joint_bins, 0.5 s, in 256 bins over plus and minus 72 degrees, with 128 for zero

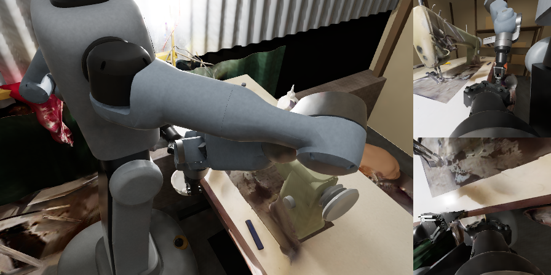R joints -156 -47 64 131 149 22 31, 155 -94 -56, 0 30 -96, -21 -93 -29, 3. L joints 94 -68 -18 -109 1 -11 52, 208 -50 6, 26 -93 -25, -96 -27 0, 0. Camera -67 -675 754, 32 66 -67, 90 -44 0

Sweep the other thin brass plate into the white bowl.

128 128 128 128 128 128 128 0 131 129 129 125 130 127 128 0
